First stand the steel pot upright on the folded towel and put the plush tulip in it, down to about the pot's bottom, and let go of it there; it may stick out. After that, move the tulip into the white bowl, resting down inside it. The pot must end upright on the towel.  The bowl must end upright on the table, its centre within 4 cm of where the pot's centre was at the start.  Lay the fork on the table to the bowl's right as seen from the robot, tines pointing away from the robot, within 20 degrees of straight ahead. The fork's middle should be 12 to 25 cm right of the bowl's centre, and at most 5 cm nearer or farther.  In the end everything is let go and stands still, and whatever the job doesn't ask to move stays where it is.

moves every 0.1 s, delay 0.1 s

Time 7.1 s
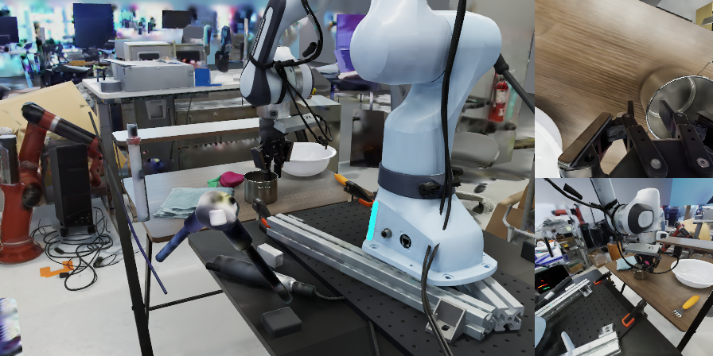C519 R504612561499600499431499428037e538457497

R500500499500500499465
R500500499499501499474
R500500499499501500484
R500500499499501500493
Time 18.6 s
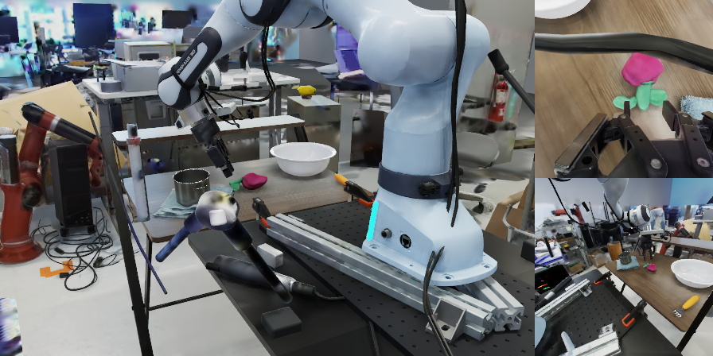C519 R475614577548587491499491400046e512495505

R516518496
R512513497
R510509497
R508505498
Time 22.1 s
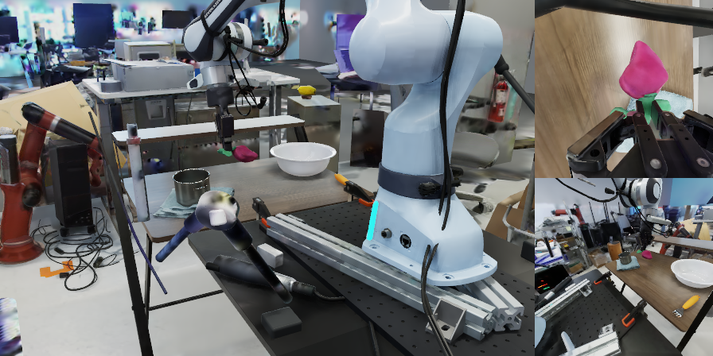C519 R472592566513595473528470409015e533469505

R477481468491489526490
R477480469491489526490
R477479470492490526490
R476479472493490527490
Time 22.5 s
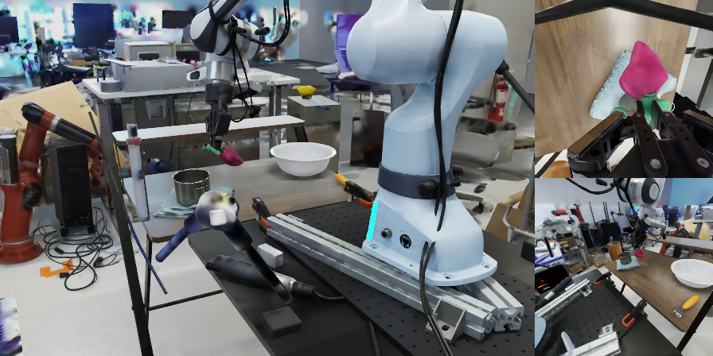C519 R465589556493593463545470416015e539465504

R476480473494491527490
R476480473495491528490
R484484483497494520490
R485485485498494519490
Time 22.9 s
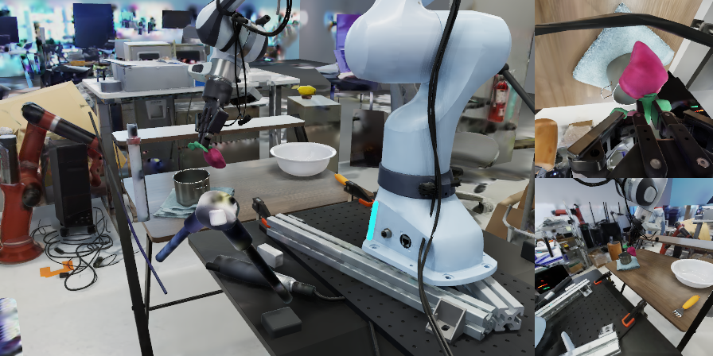C519 R457585546475586455559476423014e545463504

R485485487499495518490
R484484487499495519490
R488487493500497514490
R490488496500498513490
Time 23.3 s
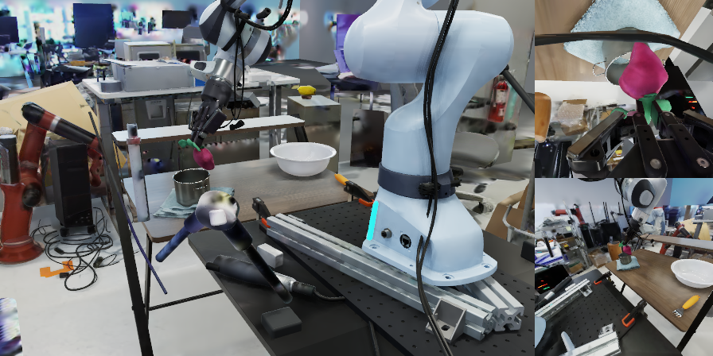C519 R453582540466580450567484427014e549462505

R490489498500499512490
R490489498500499512490
R490490499500499511490
R490490500500499511490
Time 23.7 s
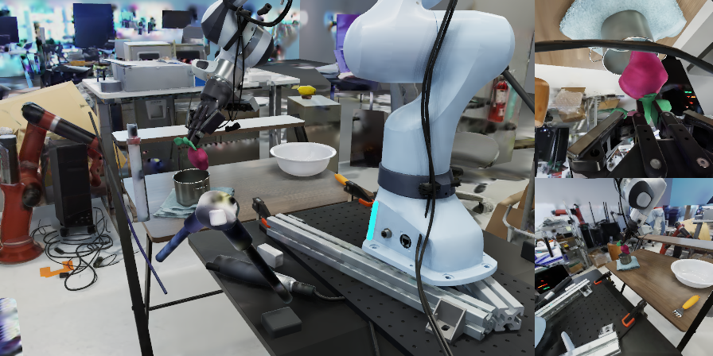C519 R451581537460576449570488429014e551462505

R490491501500499510490
R489491501500499511490
R490493504500500509490
R492494506500501508490
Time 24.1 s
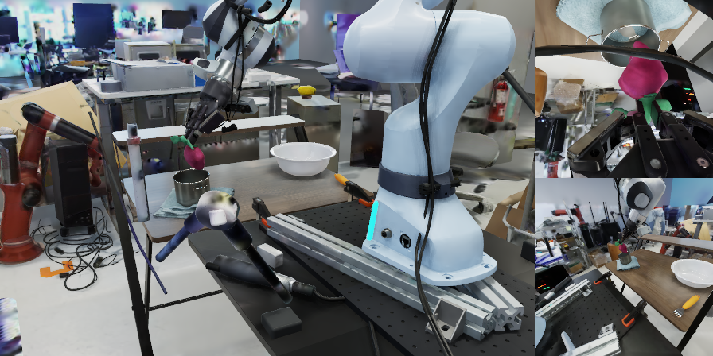C519 R450579535457573447572492431014e553461505

R493495508500501506490
R493496509500501506490
R493496509501501505490
R492496509500502505490
